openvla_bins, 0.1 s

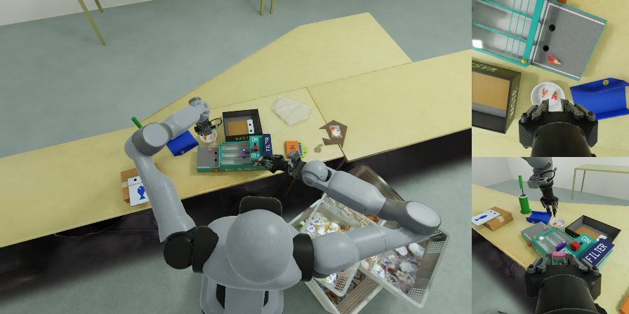R 120 11 1179, -62 -19 76, 65 -67 36, 30. L -171 -126 1376, -4 26 96, -92 36 -13, 28. Camera 1249, 0 -46 -89

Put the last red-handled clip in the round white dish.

128 128 128 128 128 128 0 131 134 124 121 124 104 84
